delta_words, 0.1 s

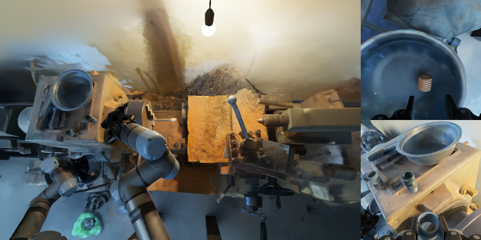R -347 671 155, -71 61 35, 58 22 79, 29. L -710 1087 -52, -4 99 -16, 43 -12 -89, 42. Camera 1051, -11 97 24, 99 11 0

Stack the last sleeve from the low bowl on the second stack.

R left 74 up 5 away 31 tipaway 11 ccw 9 tipright 5 close 29 L left 2 down 41 near 5 tipnear 2 cw 3 tipleft 1
